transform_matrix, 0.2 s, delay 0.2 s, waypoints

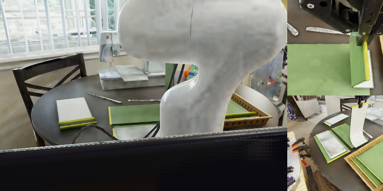R 552 -103 253, 1 0 -100, 1 -100 0, 4. Camera -407 143 433, 93 -14 -34, -15 -99 0
matrix: 1.000 0.010 0.006 0.552 0.010 -1.000 0.001 -0.103 0.006 -0.001 -1.000 0.253; gripper: 0.004

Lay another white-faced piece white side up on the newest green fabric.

matrix: 1.000 0.020 -0.005 0.552 0.020 -1.000 0.002 -0.071 -0.005 -0.002 -1.000 0.226; gripper: 0.000
